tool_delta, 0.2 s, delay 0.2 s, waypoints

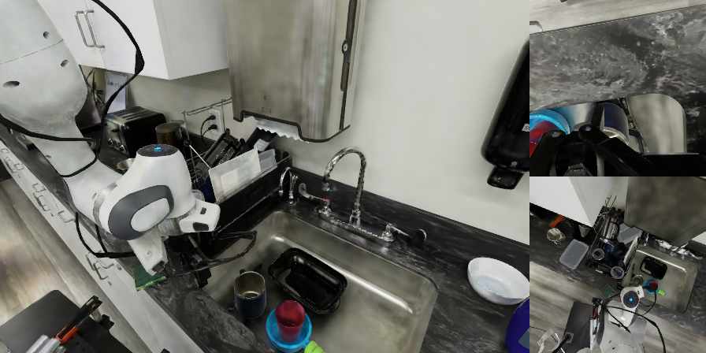R -195 543 458, 2 100 2, -65 0 76, 86. Camera 742, -2 51 86, 100 4 0

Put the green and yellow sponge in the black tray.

R547558489503499504501
